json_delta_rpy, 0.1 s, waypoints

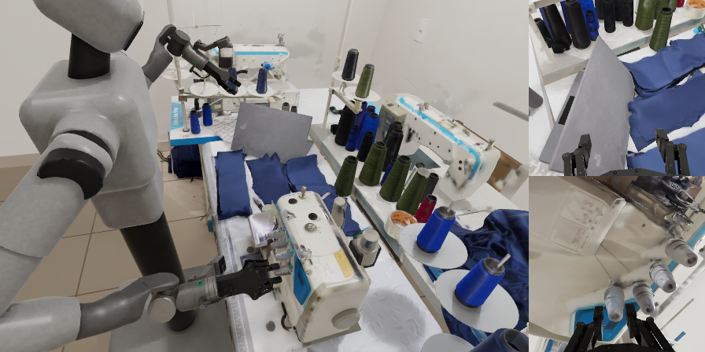R 315 -293 162, 100 1 2, -2 57 82, 25. L 361 425 310, 74 -33 -59, -39 -92 4, 72. Camera 194 -655 786, 19 74 -65, 97 -25 0

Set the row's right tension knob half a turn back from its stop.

{"right": {"position": {"x": -9.8, "y": 1.6, "z": -1.1}, "rotation": {"roll": -0.1, "pitch": 0.1, "yaw": 0.1}, "grip": 0.32}}
